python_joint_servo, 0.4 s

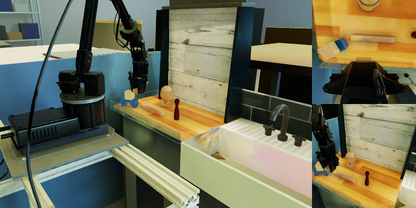R joints 35 23 18 2 48 28, 270 190 87, 1 1 -100, 10 -99 -1, 29. Camera -203 -542 324, 57 76 -32, 80 -60 0
arm.servo_j([0.615, 0.402, 0.313, 0.036, 0.838, 0.480])
arm.gripper.move(0.029)

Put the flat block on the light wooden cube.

arm.servo_j([0.723, 0.484, 0.086, 0.020, 0.999, 0.287])
arm.gripper.move(0.000)
